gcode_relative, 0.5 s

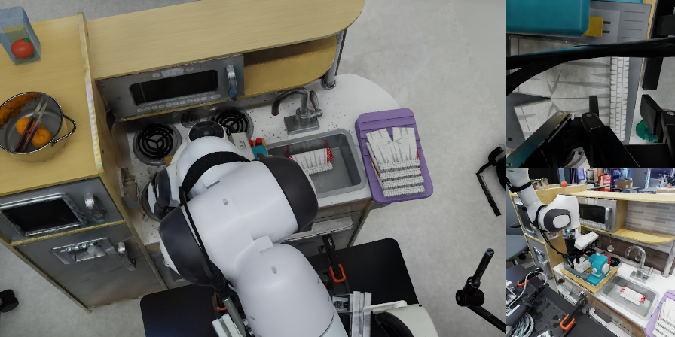R 530 117 106, -1 0 -100, -99 -13 1, 42. Camera -21 131 1462, 41 -8 -91, -19 -98 0

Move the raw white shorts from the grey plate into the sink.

G91 G1 X0.3 Y0.2 Z-0.2 A0.0 B0.0 C0.0 S41.8
